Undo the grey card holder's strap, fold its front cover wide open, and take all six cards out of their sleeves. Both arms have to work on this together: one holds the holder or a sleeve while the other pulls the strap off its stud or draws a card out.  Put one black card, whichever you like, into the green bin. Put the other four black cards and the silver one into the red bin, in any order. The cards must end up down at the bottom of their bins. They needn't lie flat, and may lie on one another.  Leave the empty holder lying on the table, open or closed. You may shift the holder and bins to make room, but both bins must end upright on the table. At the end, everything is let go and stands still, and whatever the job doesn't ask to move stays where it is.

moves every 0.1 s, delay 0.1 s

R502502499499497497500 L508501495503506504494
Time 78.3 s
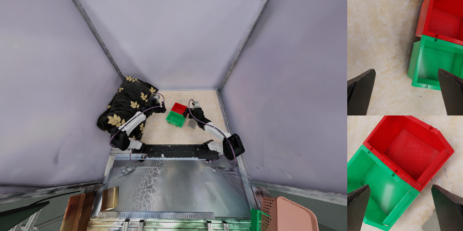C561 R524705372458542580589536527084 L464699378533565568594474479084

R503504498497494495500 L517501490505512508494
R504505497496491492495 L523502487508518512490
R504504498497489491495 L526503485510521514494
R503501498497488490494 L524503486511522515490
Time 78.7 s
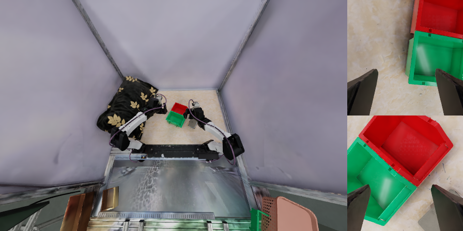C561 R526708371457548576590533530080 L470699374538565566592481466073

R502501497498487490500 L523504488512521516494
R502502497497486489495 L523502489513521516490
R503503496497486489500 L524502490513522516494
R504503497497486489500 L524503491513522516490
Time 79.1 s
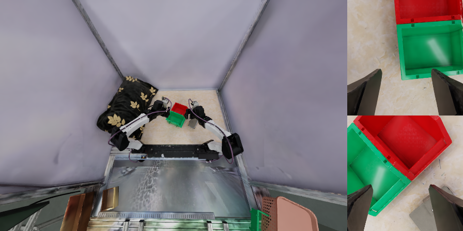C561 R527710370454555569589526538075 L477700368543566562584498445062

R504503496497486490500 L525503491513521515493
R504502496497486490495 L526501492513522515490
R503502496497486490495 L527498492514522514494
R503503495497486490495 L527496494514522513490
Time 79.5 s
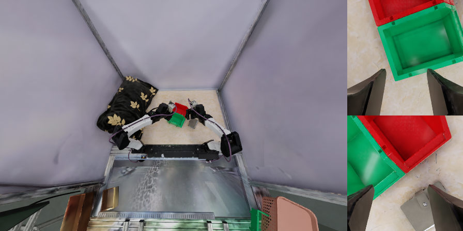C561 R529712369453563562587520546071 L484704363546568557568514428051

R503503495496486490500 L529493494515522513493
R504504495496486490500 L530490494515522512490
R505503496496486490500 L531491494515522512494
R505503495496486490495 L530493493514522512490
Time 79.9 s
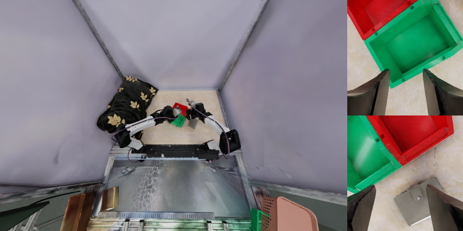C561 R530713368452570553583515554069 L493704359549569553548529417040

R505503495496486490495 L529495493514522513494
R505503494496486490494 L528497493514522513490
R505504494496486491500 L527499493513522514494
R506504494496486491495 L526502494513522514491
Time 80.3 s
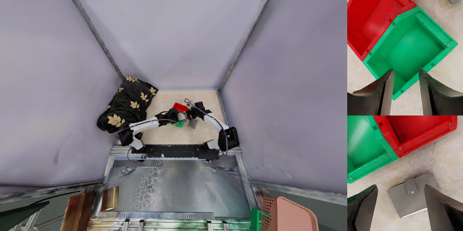C561 R532715366454576545577510563063 L501705355552570549525542413029

R506504495496486491500 L526504494513522514495
R505503495496486491495 L525507494513523515492
R505503494495486491500 L525508495513523514495
R505503494495486491500 L526509497513523514492
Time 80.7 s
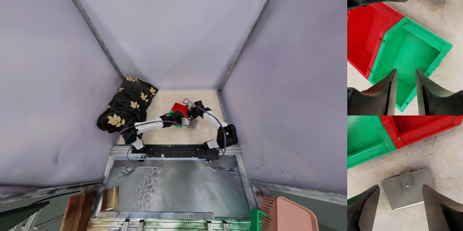C561 R534717365457582537571506570057 L508709352552573544499552414020

R506504493495486491500 L526511497512523514495
R506504493495487490495 L527512498512523514492
R506505493495487490495 L527513498512524514495
R507504494495487490494 L526514498512524514494
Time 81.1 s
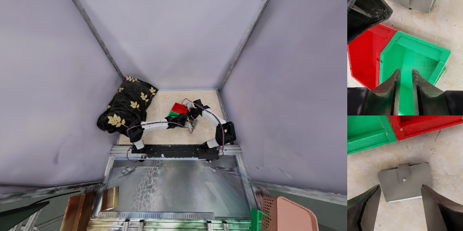C561 R535719364460587528564504577053 L515715351550577540474557422012

R509505494495487489500 L526515497512524514500
R508504493495487490500 L525514497511523513500
R507503494496488490500 L522512497510521511500
R505502494496489492500 L519509498509518509500
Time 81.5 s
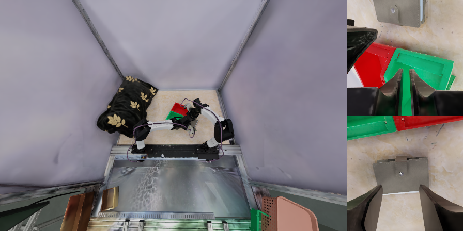C561 R538721364465591521556503583051 L522721350547580536451558435008

R504501495498492494500 L513504499507513506500
R503500495498493495495 L513502499506511505492
R502500495498494495495 L512502499505510504492
R502500495497494495500 L513502499505509504500
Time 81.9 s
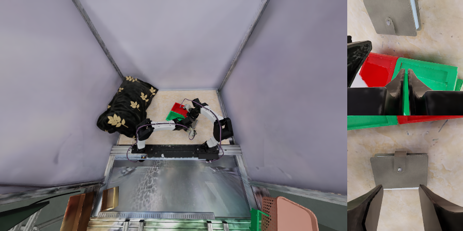C561 R539721363468593518552502585046 L524723350546581535441558444000

R501500496497494495500 L512504498505509505500
R502500497497494495500 L512504497504509505500
R502500496498494496500 L511504498504509505500
R501499496498494496500 L508503498504507504500
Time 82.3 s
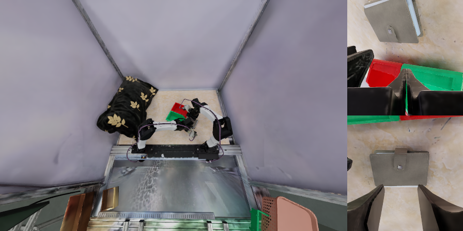C561 R539722363471594515549502587046 L527725350546582534435557450000

R500498497499495497500 L505501498503505503500
R500498497499496498500 L504500498502503502500
R500498498499497498500 L503499498501503502500
R500498498499497499500 L503499499
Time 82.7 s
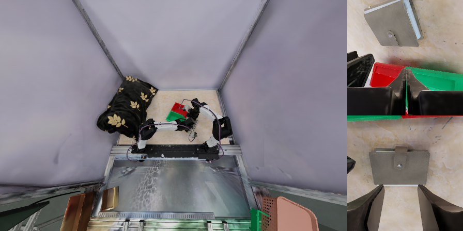C561 R540722362471595514547501588046 L528725350545583534433556452000

R500498498 L503499499
R499499498 L502500499
hold
hold
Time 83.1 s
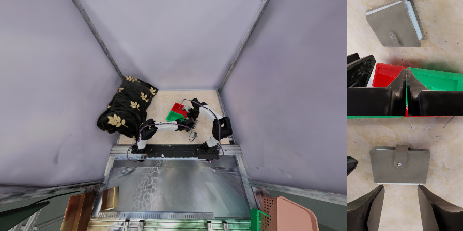C561 R540722362472595513545501589046 L528725350545583533431556454000

hold
hold
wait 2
R498512501501501502495 L505505501
R497523502501502503495 L509511501
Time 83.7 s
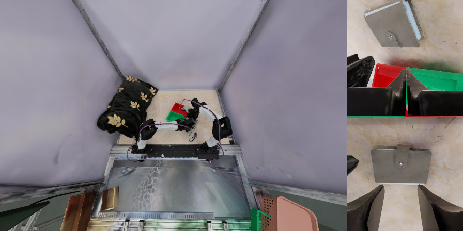C561 R539722362472595513545501589045 L528725350545583533431556454000

R497523501501502503500 L509510501
R496528499501502504495 L510512500
R495525501502502505495 L511507502501499497500
R494525502503502506500 L513505503501499496500
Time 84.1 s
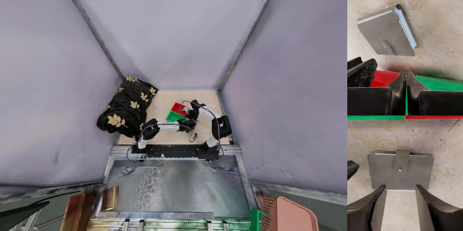C561 R539728362471595514545501589038 L530730349542585532429553454000

R495518502502502505500 L512502503501499496500
R495515502501503505500 L512502503501499496500
R497512502501503504500 L512502503501499496500
R498512499500503504500 L513503503501499496500
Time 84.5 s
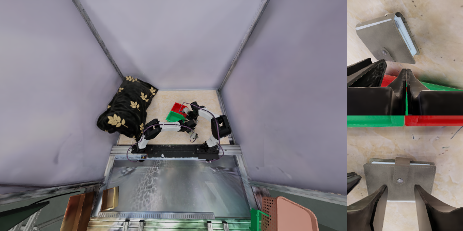C561 R538732363469594516545500589037 L532733350542585532428553454000

R499513497499503503500 L512504503501499496500
R499511497499502503500 L510502502501498496500
R499512497499502503500 L508499502501498496500
R499513497499502503500 L507496502501498496500
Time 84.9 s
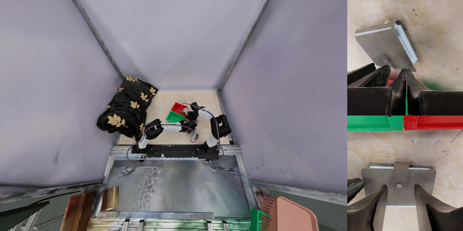C561 R538734363468593517545499589037 L533735350542585532428553455000

R500513496498502502500 L507495503501498495500
R500511496498502502500 L506495503501498495500
R500508496499502502500 L505496502501498496500
R500506496499502502500 L504497502500498497500
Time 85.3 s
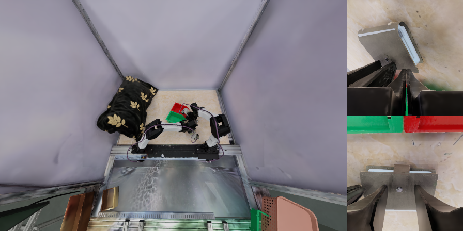C561 R538736363468593516545500589037 L535734350544584533430555455000

R500506496499502502500 L502499501
R501505496499503502500
R500505496499502502500
R499502497
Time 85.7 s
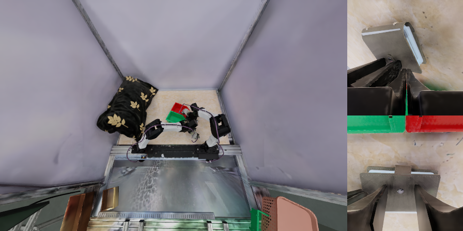C561 R538737362468593516545500589037 L535734350545583534431556454000

R499501498
R499501498
R499501498
R499501498
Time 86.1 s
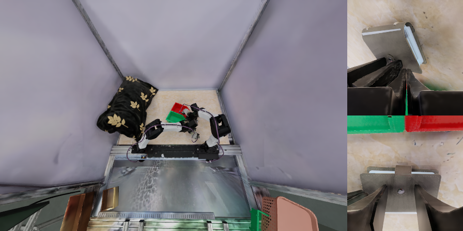C561 R538737362467593517546500589037 L535734350545583534431556454000

R499501498
R499501498
R499501498
R500501498
R500501498
hold
R500502498499500500463
R500502499499500500463
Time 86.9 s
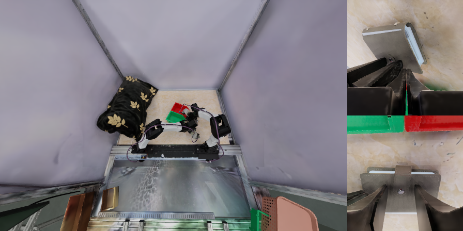C561 R538737363466592518547500588024 L535734350545583534431556454000

R500502497498500500476
R501502497498500499481
R501502497498500499481
R501502497498500499481
R505502495 L502501498
R509502493 L506501496
R512502491 L509502494
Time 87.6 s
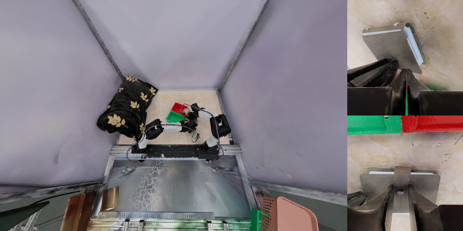C561 R538737363466592518547500588020 L536734350545583534431556454000

R514502488 L510502492
R517502486 L508503491
R521501486498499497490 L507504492
R520502487498499495490 L504507495
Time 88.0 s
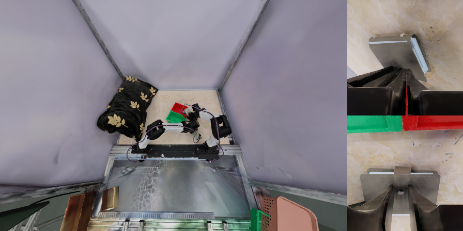C561 R538737362462590519546502589020 L540734348546582533431557455000

R518502489498500495490 L502509496
R515502490498500494490 L499509498
R515502491497500494490 L498509499
R515502491497500493490 L499508499
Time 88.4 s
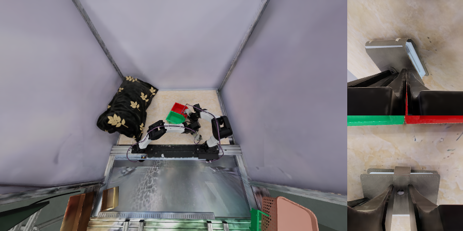C561 R539737362461590519546502589020 L541737347545583533430556455000

R515502491497500493490 L499508499
R514502491497501494490 L499508499
R512502492498501495490 L500506499
R509501494498501496490 L499506499
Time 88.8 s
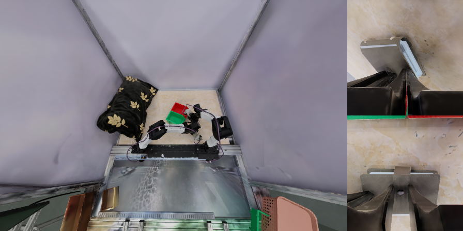C561 R541737360463591517545502589020 L541738347545583533430556454000

R506501496499501497490 L498506499
R503501498 L497506499
L497506499
L497506499
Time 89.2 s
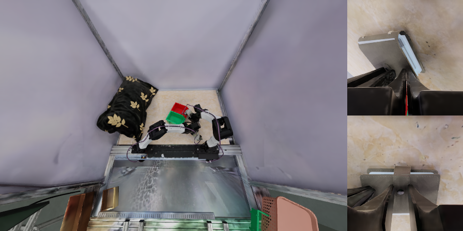C561 R542737359465592517546502589020 L542738348545583533431556454000

L497506499
L496505499
L496505499
L496505499
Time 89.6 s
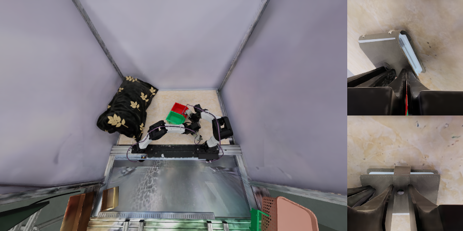C561 R542737359465592517546502589020 L542738348545582535432558455000

L496505499
L496505499
L496505499
L496505498
L497505497
R499500501497500495490 L497505497
R499499501495501490490 L497505497
R499497502493501486490 L496505498
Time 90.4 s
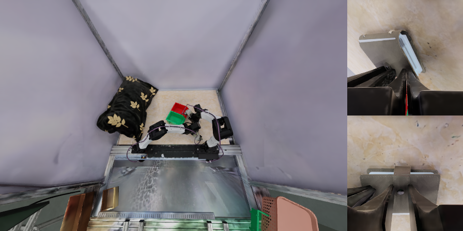C561 R543737359468593516546501589020 L542738348546581536432558455000

R499497502491501484490 L496505497
R499496502491501484490 L497505497
R499495502491501485490 L497504497
R499495502491501485490 L497504497
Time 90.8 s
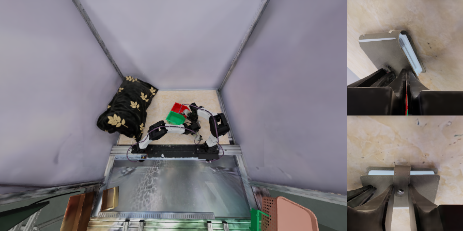C561 R542736360484598508546501589020 L542738348546581536432558455000

R499494502491501485490 L497504497
R499493502491501485490 L497504497
R499493502492501485490 L497504497
R499493502494501490490 L497504497
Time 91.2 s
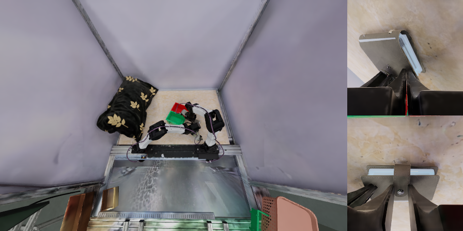C561 R542736360500600499546501589020 L542738348546581536432558455000

R500493502497500494490 L497504497
R500494502 L497504497
R499494501 L497504497
R500494502 L497504497
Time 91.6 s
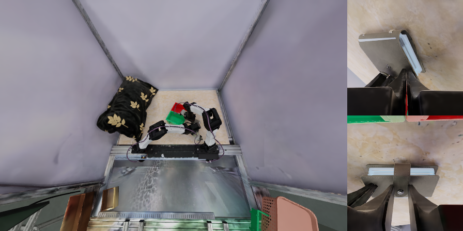C561 R542736360505600497548500588020 L542738348546581536432558455000

R499494502 L497504497
R499494502 L496504498
R498494503 L496504499
R496495503 L495504499
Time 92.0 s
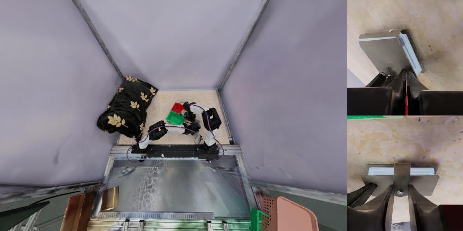C561 R543736359507600495548501588020 L543738347547581535433559455000

R496496503 L495504499
R496497503501499503490 L494505499
R496497504501499503490 L494505499
R496497504501499503490 L494505499
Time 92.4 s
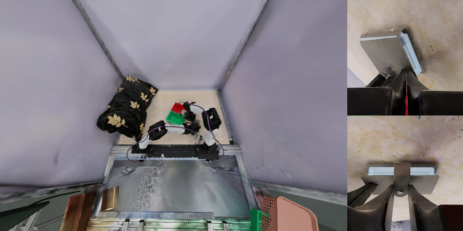C561 R543735359508600495547501588020 L543737347548581535433559455000

R495498504501500503490 L494506499500500503500
R495499504501500503490 L494506499500500503500
R495499504502500503490 L493507499500500503500
R495500504502500503490 L492508499499500504500
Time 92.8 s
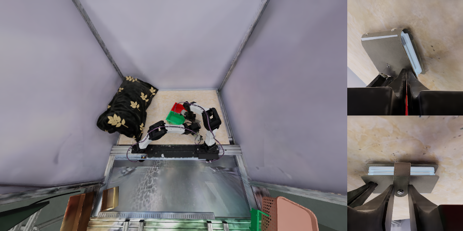C561 R543734359508600495547501588020 L543737347548580535433559455000

R495500504502500503490 L492508499499500504500
R496500504502500502490 L490497498499500504500
R496501504502500502490 L489485497499500504500
R496501504502500502490 L490485497500500504500
R497501504502500502514 L486478495500500503500
R498501504 L486472494
